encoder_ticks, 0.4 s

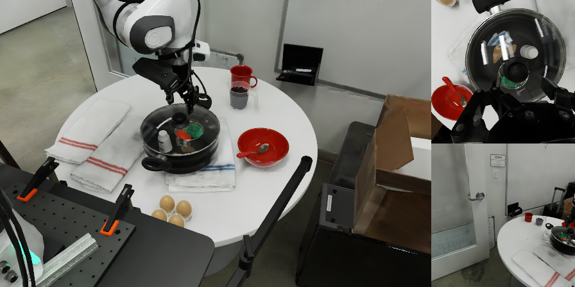R joints 15 39 -19 -120 31 156 -8, 562 -69 179, 1 2 -100, 34 94 2, 71. Camera -128 -437 753, 69 25 -68, 35 -94 1
2215,2492,1826,681,2396,3818,1954,71

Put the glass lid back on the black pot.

2277,2394,1756,635,2329,3759,2008,71
